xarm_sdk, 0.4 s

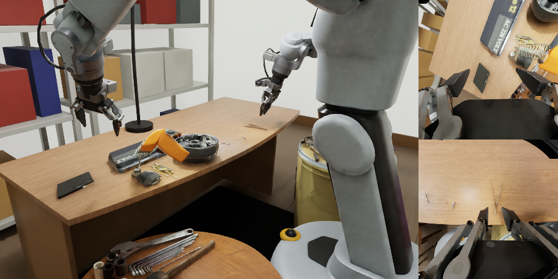R 411 -263 76, 33 3 -94, 3 -100 -2, 31. L 528 434 157, 31 -28 -91, -90 -40 -18, 98. Camera -213 900 448, 58 -74 -35, -79 -62 1
right.set_servo_cartesian([411.0, -263.5, 76.2, -178.5, -19.3, 1.5])
right.set_gripper_position(268)
left.set_servo_cartesian([528.1, 434.0, 157.5, -168.7, -22.0, -70.2])
left.set_gripper_position(850)

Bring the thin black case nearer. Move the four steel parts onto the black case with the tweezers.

right.set_servo_cartesian([423.4, -266.7, 69.3, -180.4, -16.1, 1.5])
right.set_gripper_position(265)
left.set_servo_cartesian([571.6, 484.3, 94.3, -176.5, -3.5, -82.9])
